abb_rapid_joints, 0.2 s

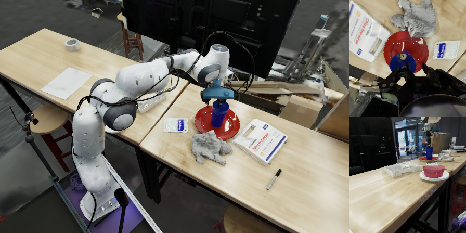R joints -10 16 -1 -89 -2 106 -52, 641 -130 152, 3 -5 -100, -65 75 -6, 50. Camera -23 -547 959, 44 47 -76, 73 -68 0
MoveAbsJ [-9.8,15.6,-1.1,-88.7,-1.7,106.5,-51.6], vmax, fine, tool0;
g_MoveTo 50.0;

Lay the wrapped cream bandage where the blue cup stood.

MoveAbsJ [-8.8,13.5,-0.2,-85.4,-1.5,101.1,-47.5], vmax, fine, tool0;
g_MoveTo 50.7;
